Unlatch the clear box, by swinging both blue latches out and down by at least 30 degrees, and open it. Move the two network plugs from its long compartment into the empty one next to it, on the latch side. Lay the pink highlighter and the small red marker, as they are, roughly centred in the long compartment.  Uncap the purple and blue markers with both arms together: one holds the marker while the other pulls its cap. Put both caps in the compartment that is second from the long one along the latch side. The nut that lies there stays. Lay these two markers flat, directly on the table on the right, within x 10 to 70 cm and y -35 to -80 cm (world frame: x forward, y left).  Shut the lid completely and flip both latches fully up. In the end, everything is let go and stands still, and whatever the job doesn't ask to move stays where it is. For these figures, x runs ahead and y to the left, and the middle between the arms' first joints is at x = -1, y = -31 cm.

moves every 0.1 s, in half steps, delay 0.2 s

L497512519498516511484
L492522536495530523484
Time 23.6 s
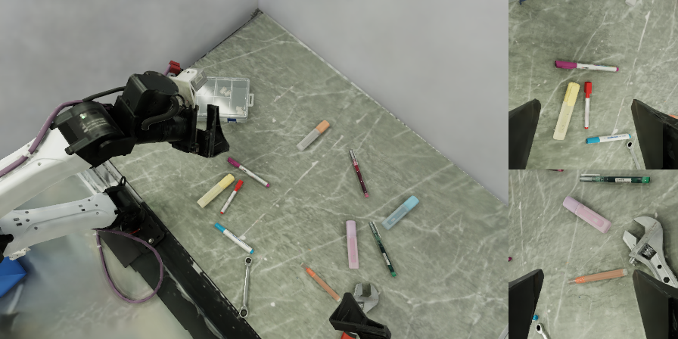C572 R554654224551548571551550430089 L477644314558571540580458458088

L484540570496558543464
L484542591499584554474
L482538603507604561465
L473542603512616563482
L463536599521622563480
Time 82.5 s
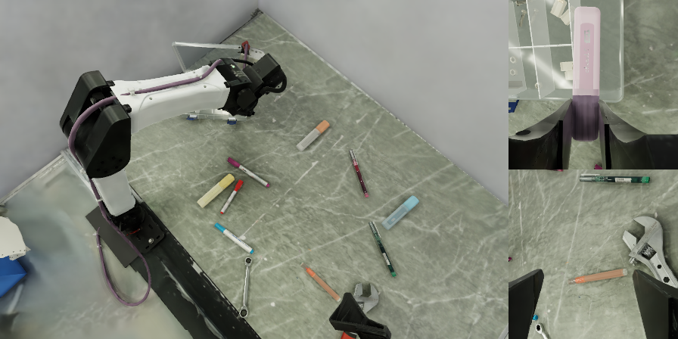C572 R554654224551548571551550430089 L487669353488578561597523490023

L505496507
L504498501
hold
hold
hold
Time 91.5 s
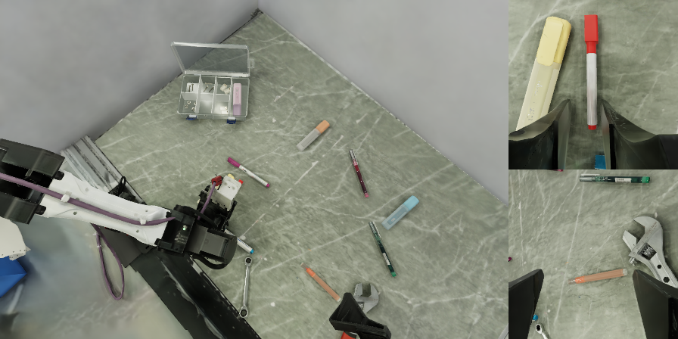C572 R554654224551548571551550430089 L480685286537565566586503449028

L508498497
L504498498
hold
hold
hold
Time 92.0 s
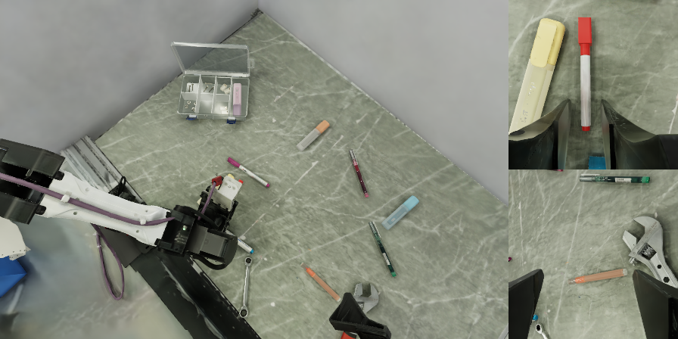C572 R554654224551548571551550430089 L482685285538565566586500449028

L500498500500500500471
L500498500500500500471
L500498500500500500482
L500498500500500500492
L500500500500500500492
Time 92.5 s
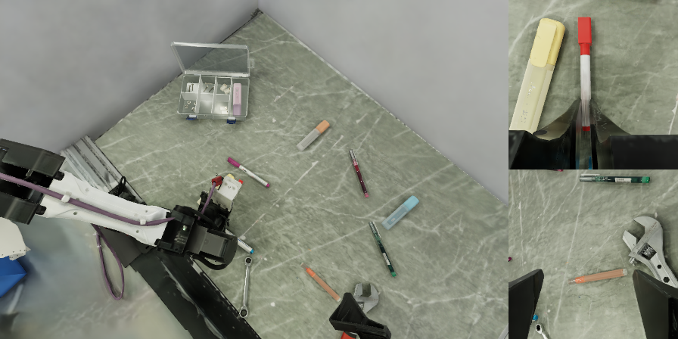C572 R554654224551548571551550430089 L482685285538565566586500449008

L500500500500500500492
R489504509496488499491 L500482500
R478508518493476499491 L500464500
R454518542486450495472 L505432518497496500492
R433522561481426494478 L516406536494492500492
R411520579478404488465 L533402585487482499492
R395510591481388485480 L539416626482476502492
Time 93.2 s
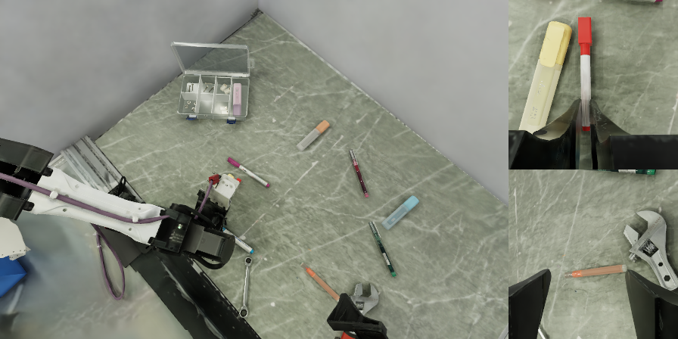C572 R550659227540555573560544434059 L482678287538564567587499451008

R384500594486380479478 L533444653475476507492
R378498591492376476491 L537458654472482504492
R373500584496376472494 L544470652469488498492
R372500577502376472500 L547478655470490491492
R368506572507376469500 L545486658473492486492
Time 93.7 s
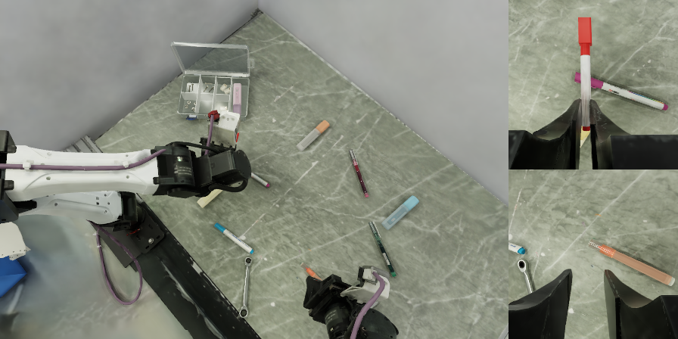C572 R530667242493570571593530480031 L484666318518571568598496478008

R367514562510378468500 L542488658475492483492
R363522551513380468500 L543492645481498482492
R364526544514382470500 L545492634487502482492
R384522532515396475500 L542492602492508485492
R403518522513412480500 L540490578497512486492
